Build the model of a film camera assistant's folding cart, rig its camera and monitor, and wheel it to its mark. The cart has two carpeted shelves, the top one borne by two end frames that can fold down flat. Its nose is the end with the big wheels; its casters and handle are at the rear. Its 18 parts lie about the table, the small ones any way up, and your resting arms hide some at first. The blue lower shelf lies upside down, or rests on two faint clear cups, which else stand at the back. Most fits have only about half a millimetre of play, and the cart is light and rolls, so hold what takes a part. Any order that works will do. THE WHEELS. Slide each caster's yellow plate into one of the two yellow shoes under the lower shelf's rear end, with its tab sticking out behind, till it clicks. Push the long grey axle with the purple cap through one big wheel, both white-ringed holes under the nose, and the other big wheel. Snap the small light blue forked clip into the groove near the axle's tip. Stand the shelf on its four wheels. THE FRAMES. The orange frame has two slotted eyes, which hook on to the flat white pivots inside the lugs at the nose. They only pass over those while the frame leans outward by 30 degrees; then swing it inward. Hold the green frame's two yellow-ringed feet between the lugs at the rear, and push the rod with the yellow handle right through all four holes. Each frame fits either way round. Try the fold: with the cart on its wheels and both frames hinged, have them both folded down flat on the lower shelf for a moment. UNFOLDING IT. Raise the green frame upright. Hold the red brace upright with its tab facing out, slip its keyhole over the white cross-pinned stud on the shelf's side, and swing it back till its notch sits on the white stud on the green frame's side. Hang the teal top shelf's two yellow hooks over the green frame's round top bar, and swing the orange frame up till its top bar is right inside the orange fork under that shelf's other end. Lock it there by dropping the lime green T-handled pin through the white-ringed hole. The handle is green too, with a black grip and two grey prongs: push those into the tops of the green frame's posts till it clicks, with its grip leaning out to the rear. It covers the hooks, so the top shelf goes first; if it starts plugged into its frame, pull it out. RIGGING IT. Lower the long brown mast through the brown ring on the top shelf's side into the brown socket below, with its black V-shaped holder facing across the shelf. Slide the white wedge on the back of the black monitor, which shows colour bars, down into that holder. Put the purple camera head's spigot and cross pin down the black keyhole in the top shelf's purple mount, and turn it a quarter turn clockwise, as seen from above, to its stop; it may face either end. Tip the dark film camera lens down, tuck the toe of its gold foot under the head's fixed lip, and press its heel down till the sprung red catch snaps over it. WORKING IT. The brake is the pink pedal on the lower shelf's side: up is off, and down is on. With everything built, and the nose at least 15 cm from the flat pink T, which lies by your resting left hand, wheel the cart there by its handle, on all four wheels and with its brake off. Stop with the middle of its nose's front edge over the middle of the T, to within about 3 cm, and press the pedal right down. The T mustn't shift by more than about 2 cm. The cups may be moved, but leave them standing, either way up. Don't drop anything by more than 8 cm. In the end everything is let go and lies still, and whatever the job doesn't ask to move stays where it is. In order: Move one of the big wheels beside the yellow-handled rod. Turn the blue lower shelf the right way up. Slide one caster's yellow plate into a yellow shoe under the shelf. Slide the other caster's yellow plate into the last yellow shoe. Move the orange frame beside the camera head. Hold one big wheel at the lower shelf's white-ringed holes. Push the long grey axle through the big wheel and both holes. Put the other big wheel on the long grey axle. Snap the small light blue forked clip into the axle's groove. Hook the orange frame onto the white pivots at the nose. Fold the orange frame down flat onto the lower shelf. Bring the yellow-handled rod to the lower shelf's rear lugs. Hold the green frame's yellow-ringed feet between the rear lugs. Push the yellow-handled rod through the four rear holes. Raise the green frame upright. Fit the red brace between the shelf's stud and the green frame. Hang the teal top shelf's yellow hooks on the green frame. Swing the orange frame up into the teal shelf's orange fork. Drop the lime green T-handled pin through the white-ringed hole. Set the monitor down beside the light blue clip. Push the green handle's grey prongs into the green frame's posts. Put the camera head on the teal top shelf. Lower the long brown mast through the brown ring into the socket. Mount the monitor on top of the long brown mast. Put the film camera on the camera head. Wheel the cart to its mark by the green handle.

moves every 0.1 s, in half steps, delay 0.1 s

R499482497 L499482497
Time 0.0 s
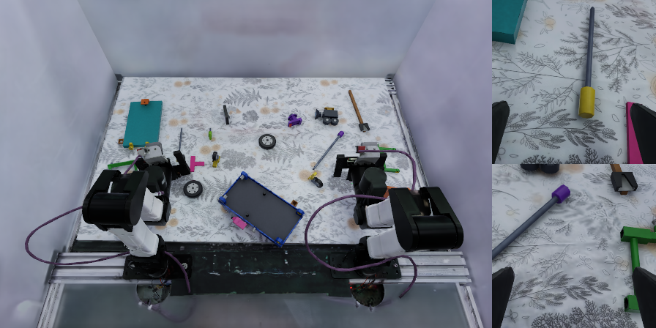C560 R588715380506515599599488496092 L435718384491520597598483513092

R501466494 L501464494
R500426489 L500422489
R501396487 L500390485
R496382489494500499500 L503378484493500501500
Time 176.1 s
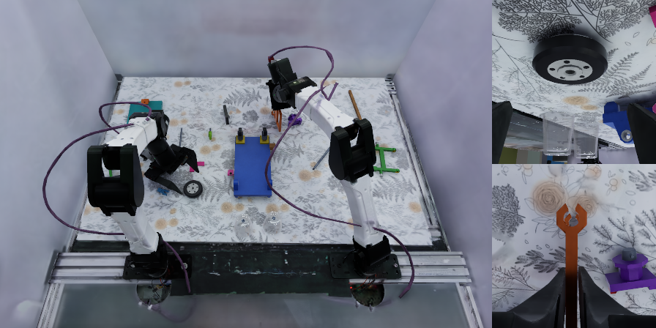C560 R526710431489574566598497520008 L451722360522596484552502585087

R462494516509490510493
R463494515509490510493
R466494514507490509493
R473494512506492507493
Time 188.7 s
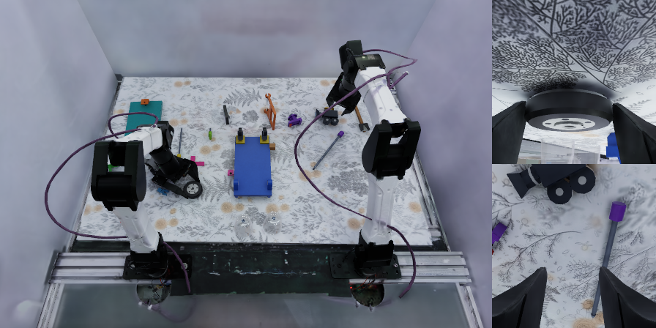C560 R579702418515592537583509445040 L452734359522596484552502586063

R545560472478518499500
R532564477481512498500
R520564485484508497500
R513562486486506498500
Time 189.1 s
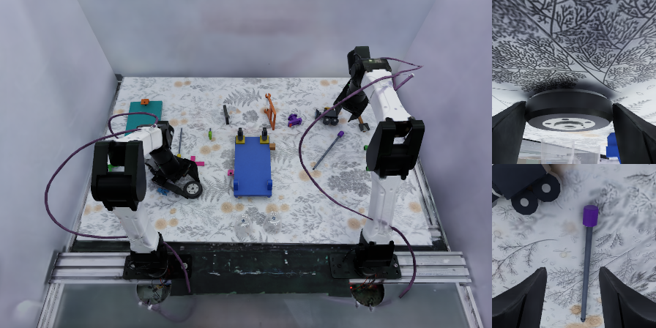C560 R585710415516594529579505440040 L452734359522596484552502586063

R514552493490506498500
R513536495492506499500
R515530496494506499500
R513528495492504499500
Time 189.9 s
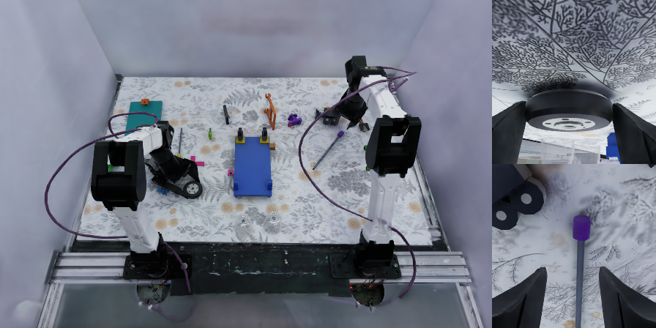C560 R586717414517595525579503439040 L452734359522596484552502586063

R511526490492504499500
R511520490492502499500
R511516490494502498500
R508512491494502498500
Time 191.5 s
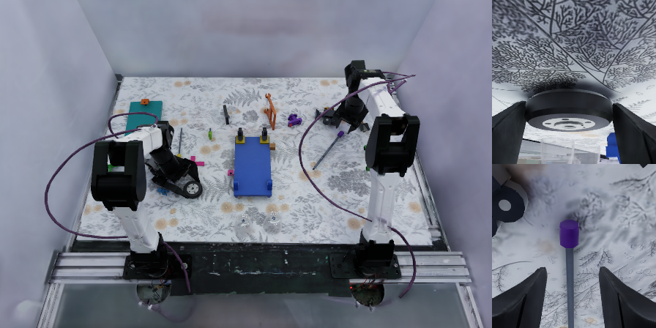C560 R587721413518596521578499438040 L452734359522596484552502586063

R498496504
R498496504
R498496504
R498496504
R499512506
R502528510
R502528510
R502540510
R504548506
R505550504
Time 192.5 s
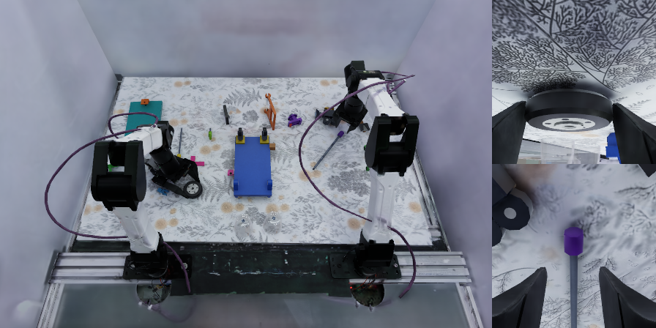C560 R588723414518596522578500438040 L452734359522596484552502586063

R505548504
R506538502
R506534502
R506532501
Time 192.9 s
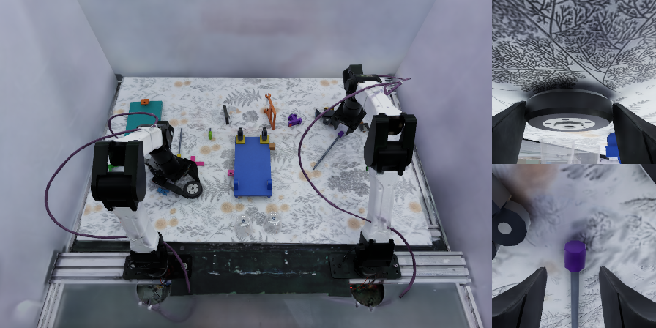C560 R588727415518596522578500438040 L452734359522596484552502586063

R506536501
R506540501
R505536498
R503530497
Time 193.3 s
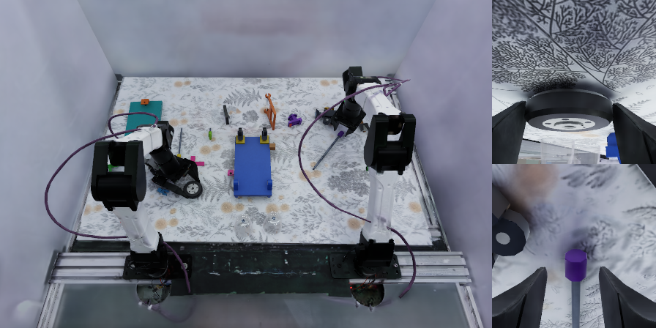C560 R588730416518596522578500437040 L452734359522596484552502586063

R504522495
R503518497
R503518497
R504518495
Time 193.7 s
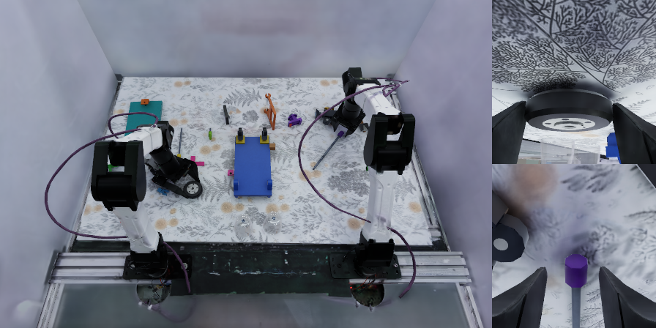C560 R588731416518596523578500437040 L452734359522596484552502586063

R504516495
R502512496
R500506500
hold
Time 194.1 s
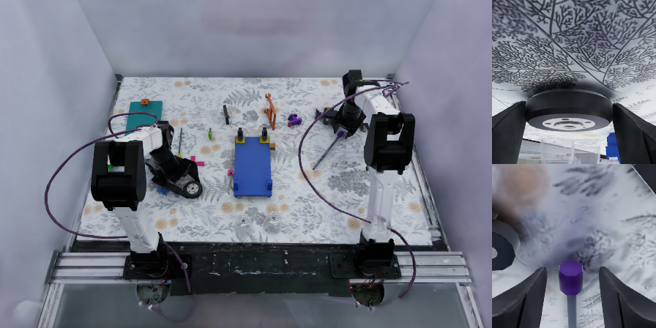C560 R589733415518596522578499437040 L452734359522596484552502586063

hold
hold
hold
R498498499499500502460
R498498499499500502460
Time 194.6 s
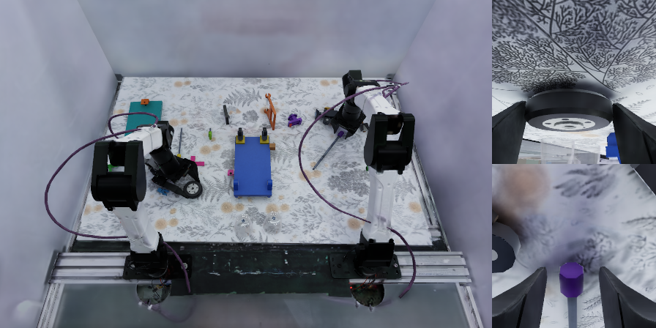C560 R589733415518596522578500437027 L452734359522596484552502586063

R498498499499500502474
R498498499499500502484
R498498499499500502484
R498498499499500502484
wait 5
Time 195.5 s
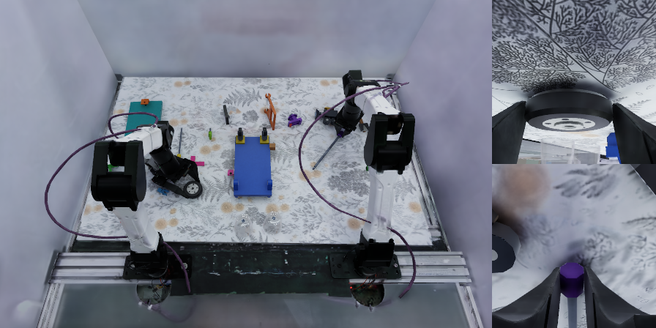C560 R589733415518596522578500437017 L452734359522596484552502586063

hold
hold
R500480500
R500460500
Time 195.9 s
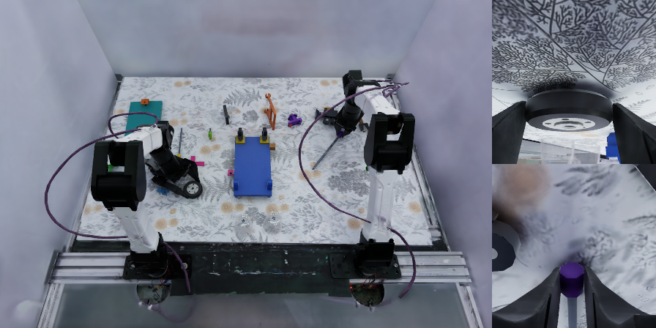C560 R588733415517596521578500437017 L452734359522596484552502586063

R497450481503516499490
R494448463503532499490
R491460440503546499490
R492458429503556497490
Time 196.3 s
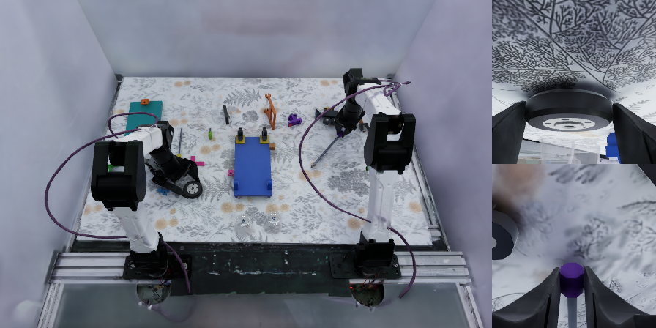C560 R588731411517597516572499431017 L452734359522596484552502586063

R492460429507562494490
R487464434509564493490
R486474431509564493490
R486478431508564492490
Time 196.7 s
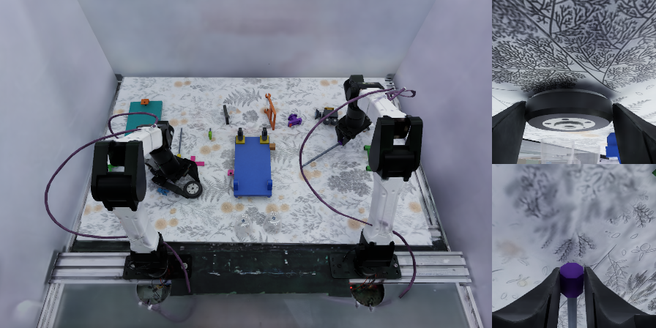C560 R586728400521597510551498414017 L452734359522596484552502586063

R489478434510566491490
R489478434510566491490
R490482432508562491490
R492484438506558492490
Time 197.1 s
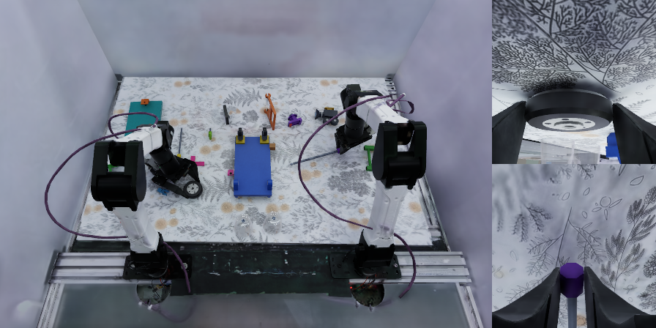C560 R584727390524597504524498403017 L452734359522596484552502586063

R495486450506548492490
R500496461506538492490
R502504466504528491490
R504506471504520491490
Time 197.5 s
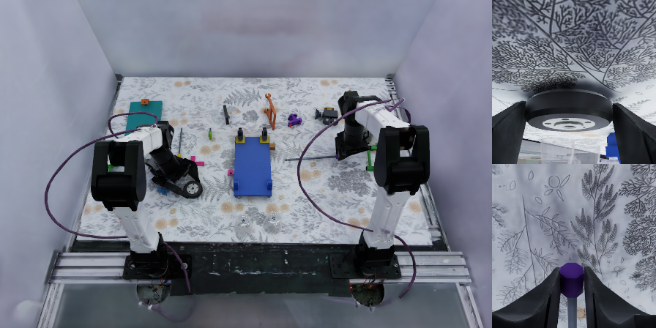C560 R583728384525597499505497400017 L452734359522596484552502586063

R502502479506514492490
R503502488508510492490
R504502495509506493490
R504502500509504493490
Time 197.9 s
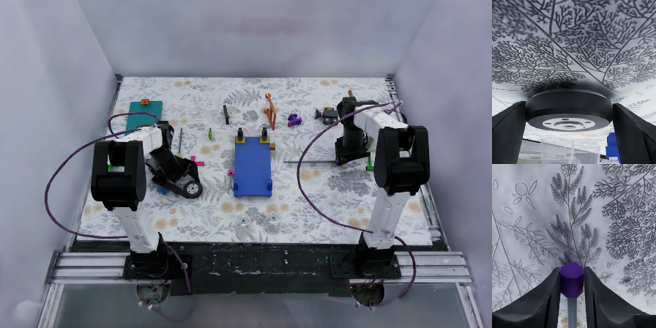C560 R583731382526597496500496400017 L452734359522596484552502586063

R503504499509502493490
R503500499508502492490
R503496497508502492490
R503494497506502492490
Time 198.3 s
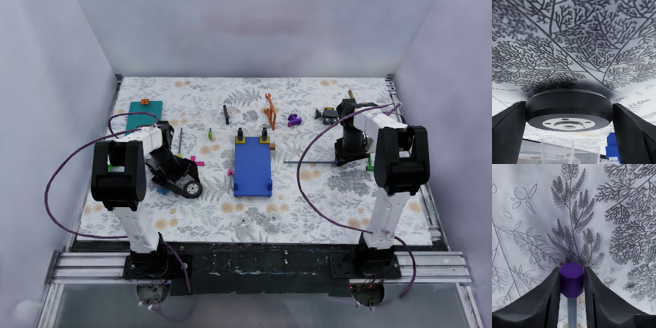C560 R583732382525597497499497400017 L452734359522596484552502586063

R504494495506502492490
R504494495505502493490
R504494495505502493490
R504492495505500493490
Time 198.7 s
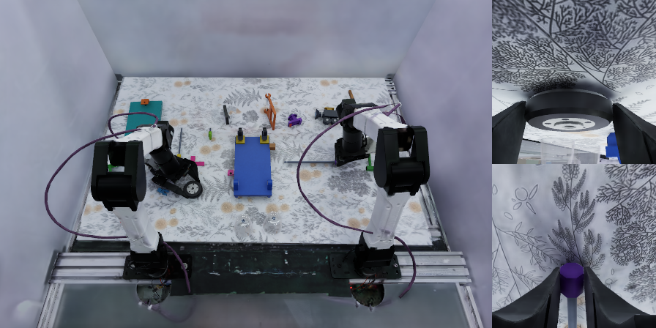C560 R583733382526596497499497400017 L452734359522596484552502586063

R503490499504500495490
R501490503
R501496503
hold
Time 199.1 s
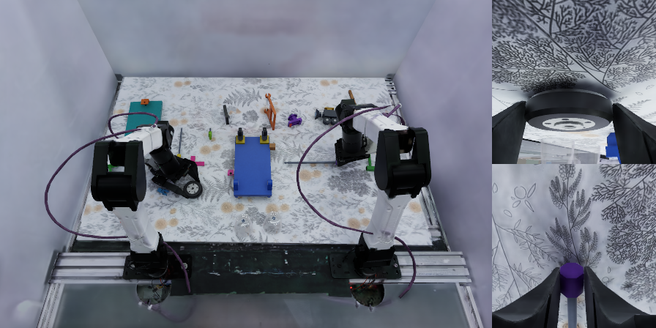C560 R584731382529596499499499400017 L452734359522596484552502586063

hold
hold
R500502500500500500516
R500502500500500500516
R500502500500500500515
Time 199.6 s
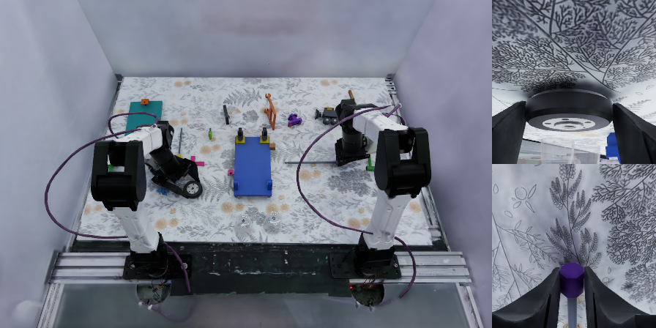C560 R584731382529596499499500400030 L452734359522596484552502586063

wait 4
R498492499
R496484498
R494470498
R492456499
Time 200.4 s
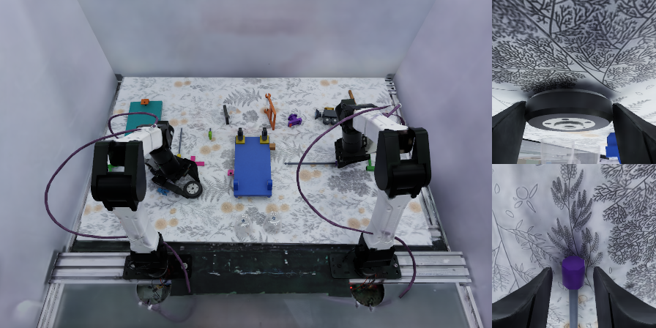C560 R584731382529596499499499400031 L452734359522596484552502586063

R491446500
R490440502
R494454499
R496468494
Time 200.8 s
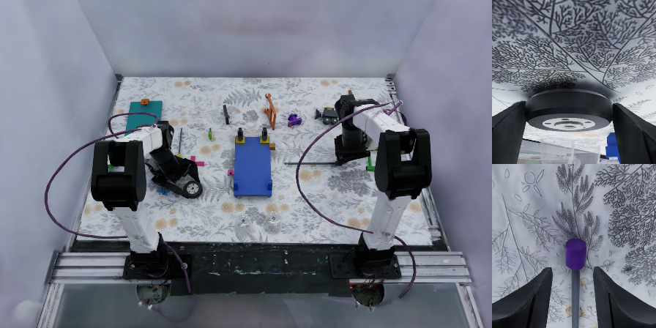C560 R582725383529596500499501400031 L452734359522596484552502586063

R498480495
R500484496
R498484499
R499484502
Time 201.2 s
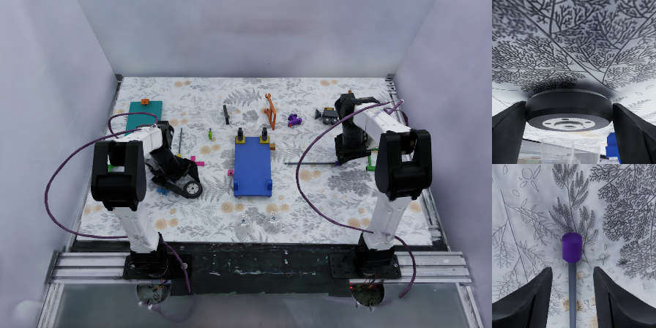C560 R582725382529596499499499400031 L452734359522596484552502586063

R499486502
R499488502
R498494499
hold
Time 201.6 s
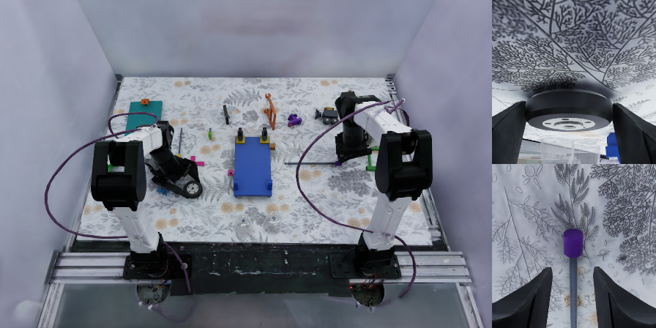C560 R582723382529596499498499400031 L452734359522596484552502586063

hold
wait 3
R488486502
R478470501
R467460501498488506500
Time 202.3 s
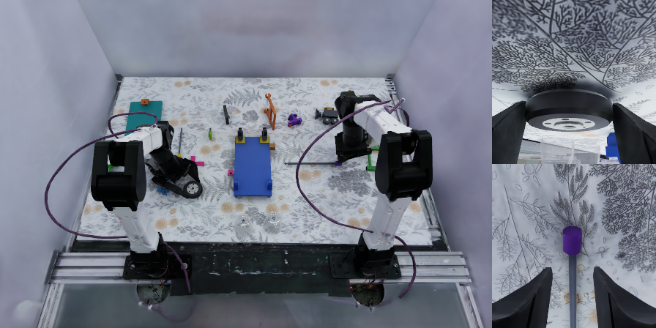C560 R581721382529596500499500400031 L452734359522596484552502586063

R464458498491476511500
R472472490484464517500
R478486486480454522500
R484504482475448522500
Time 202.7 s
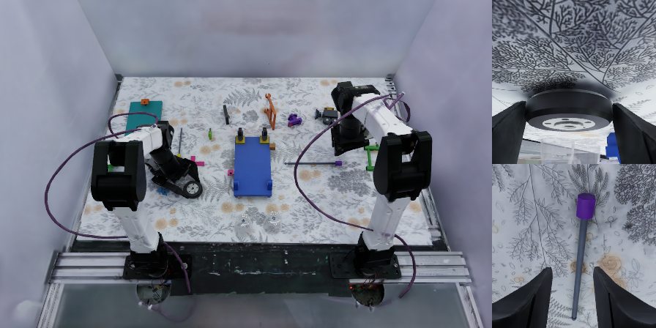C560 R576713384524597503510501401031 L452734359522596484552502586063

R488516482474444524500
R490520487474444524500
R492524488475442526500
R491522490477442527500
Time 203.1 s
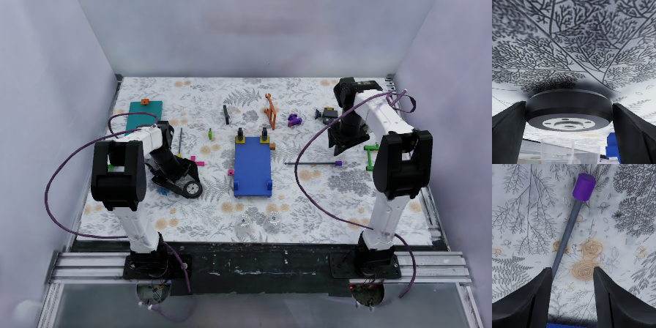C560 R574713383515599500534495406031 L452734359522596484552502586063

R491520492481440529500
R491518492484440528500
R491518492485440529500
R490518493487440529500
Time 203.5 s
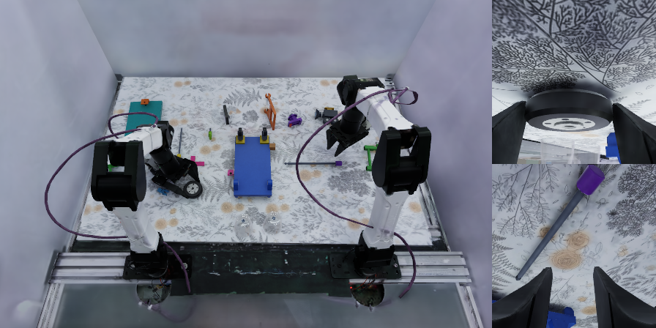C560 R572713383505600497557495418031 L452734359522596484552502586063

R490518493489442530500
R492518494491442531500
R492518494493442532500
R491518496495442533500
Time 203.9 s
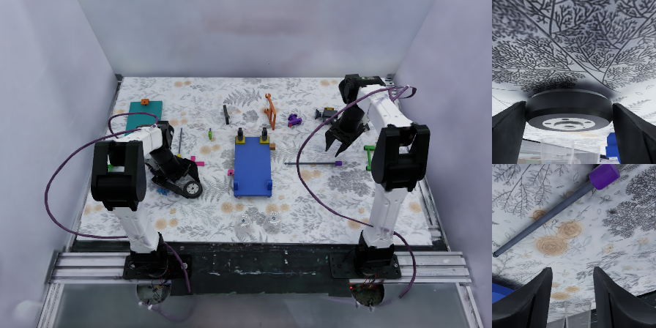C560 R571713382495600495576500436031 L452734359522596484552502586063

R490518498496442533500
R490516498500442535500
R490516498502442536500
R490516498505442535500
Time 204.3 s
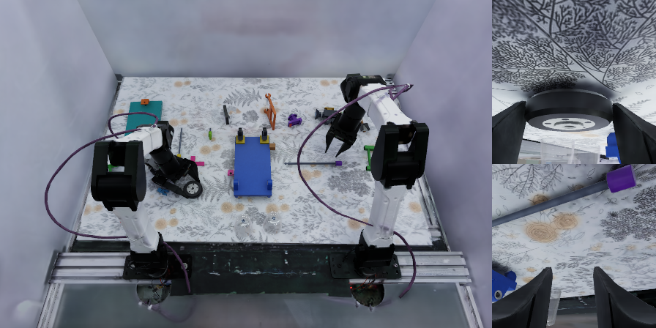C560 R569713381485599494590510457031 L452734359522596484552502586063

R491516500505442535500
R488516502506444535500
R488516502508444536500
R488516502512446538500
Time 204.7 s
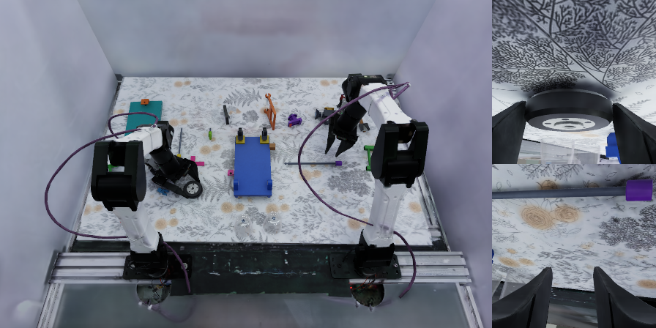C560 R568713381476597492596523481031 L452734359522596484552502586063

R488514502514446539500
R488516502515446537500
R488518503516446538500
R486518503518448538500
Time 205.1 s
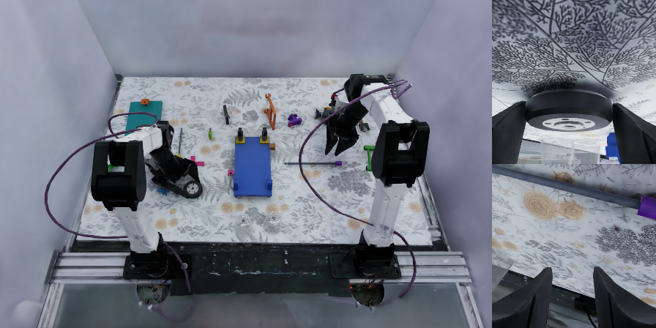C560 R567712380466594493594535506031 L452734359522596485552502586063

R486520503520448539500
R486520503522450540500
R487522501523450538500
R485522500525450539500
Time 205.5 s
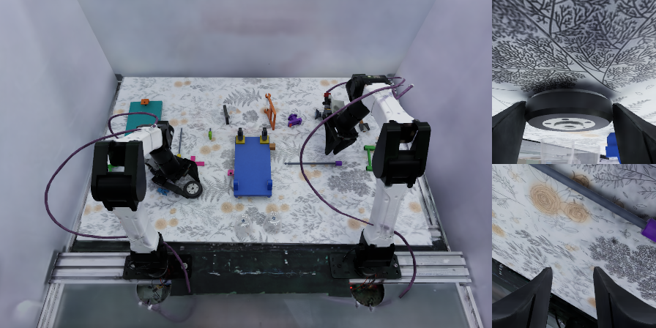C560 R566712380456590492585544530031 L452734359522596485552502586063

R484520502528452541500
R484518502531452540500
R483514504533454540500
R484508506537456540500
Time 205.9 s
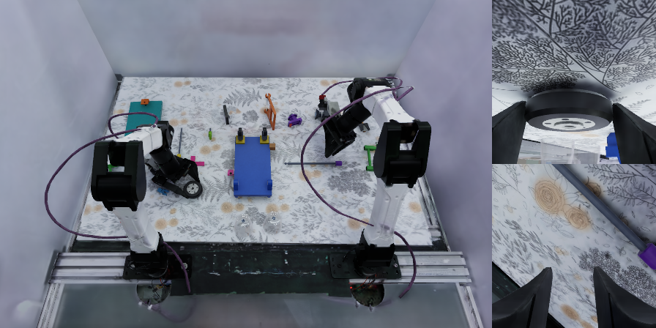C560 R565714379448585491570549552031 L452734359522596485552502586063

R482504507541456542500
R482502505543458541500
R482498507545458541500
R481496509548460540500
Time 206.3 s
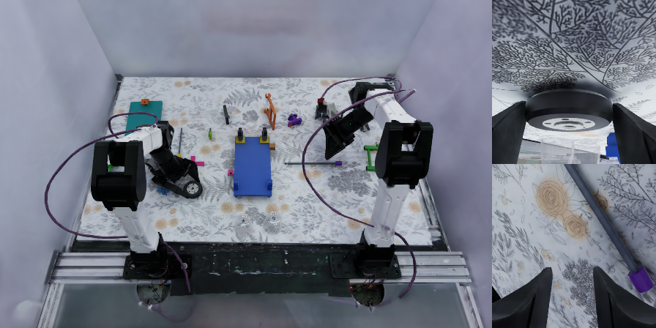C560 R565714379439579492552547571031 L452734359522596485552502586063

R480496511550462541500
R481496509550464541500
R481496509550464541500
R480494511552466540500
